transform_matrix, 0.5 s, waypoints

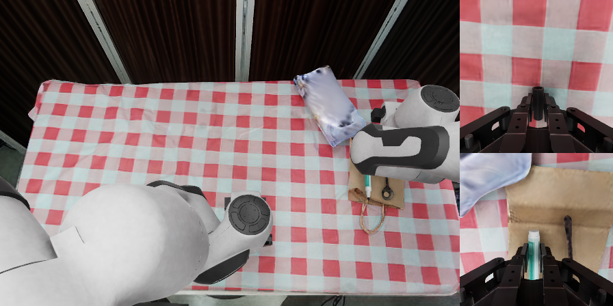R 457 -355 38, -1 3 -100, -7 -100 -2, 14. L 230 -25 24, -1 0 -100, 6 -100 0, 14. Camera 109 -7 895, 39 3 -92, 5 -100 -1
right matrix: 0.997 -0.074 -0.010 0.457 -0.074 -0.997 0.025 -0.355 -0.012 -0.024 -1.000 0.038; gripper: 0.014
left matrix: 0.998 0.056 -0.009 0.230 0.056 -0.998 0.002 -0.025 -0.009 -0.002 -1.000 0.024; gripper: 0.014

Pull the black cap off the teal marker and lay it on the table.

right matrix: 0.996 -0.086 0.001 0.466 -0.086 -0.996 0.003 -0.356 0.000 -0.003 -1.000 0.036; gripper: 0.000
left matrix: 0.999 0.054 -0.004 0.230 0.054 -0.999 0.000 -0.024 -0.004 0.000 -1.000 0.029; gripper: 0.000
